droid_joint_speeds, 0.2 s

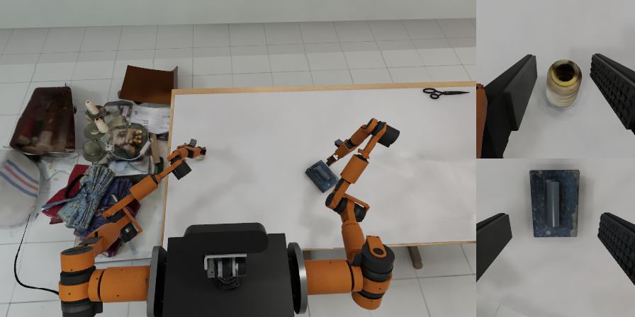R joints 146 -78 -64 -80 -11 130 -64, 516 -477 217, 12 7 -99, 52 -85 0, 71. L joints -119 -85 145 -83 -4 64 -37, 672 145 95, 58 -21 -79, -34 -94 -1, 47. Camera -82 -19 1359, 48 -2 -88, -4 -100 1

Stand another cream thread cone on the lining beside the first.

[0.00, 0.00, 0.00, 0.00, 0.00, 0.00, 0.00, 0.00, 0.02, -0.01, -0.05, -0.14, 0.00, 0.15, 0.05, 0.22]
